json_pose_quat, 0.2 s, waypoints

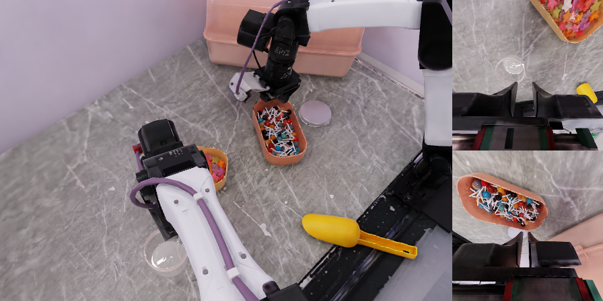R 356 -176 92, 5 7 -100, 98 -17 4, 14. L 253 212 112, 30 -7 -95, -19 -98 1, 37. Camera -4 345 742, 42 -40 -81, -68 -73 0
{"right": {"position": [0.356, -0.176, 0.092], "rotation": [0.010, -0.765, -0.643, -0.043], "gripper": 0.014}, "left": {"position": [0.253, 0.212, 0.112], "rotation": [0.019, 0.983, -0.094, 0.154], "gripper": 0.037}}

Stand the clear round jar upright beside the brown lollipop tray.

{"right": {"position": [0.350, -0.177, 0.091], "rotation": [0.023, -0.759, -0.650, -0.033], "gripper": 0.013}, "left": {"position": [0.253, 0.212, 0.111], "rotation": [0.017, 0.984, -0.094, 0.152], "gripper": 0.036}}
